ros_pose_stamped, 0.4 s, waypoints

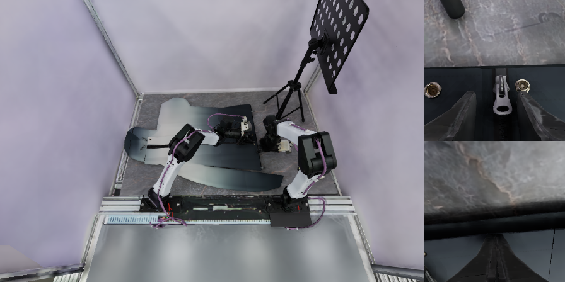R 280 -205 28, -2 4 -100, -100 9 3, 0. L 352 -165 35, 0 -97 -25, -100 0 2, 26. Camera -174 23 944, 50 3 -87, 1 -100 -3
right_pose: {position: {x: 0.2798, y: -0.2052, z: 0.0276}, orientation: {x: -0.673, y: 0.739, z: 0.022, w: 0.004}}
right_gripper: {position: 0.0000}
left_pose: {position: {x: 0.3524, y: -0.1654, z: 0.0347}, orientation: {x: 0.566, y: -0.553, z: 0.426, w: 0.438}}
left_gripper: {position: 0.0262}

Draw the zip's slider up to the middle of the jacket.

right_pose: {position: {x: 0.2758, y: -0.2131, z: 0.0236}, orientation: {x: -0.669, y: 0.743, z: 0.015, w: -0.013}}
left_pose: {position: {x: 0.3504, y: -0.1654, z: 0.0347}, orientation: {x: 0.571, y: -0.550, z: 0.426, w: 0.436}}
left_gripper: {position: 0.0229}
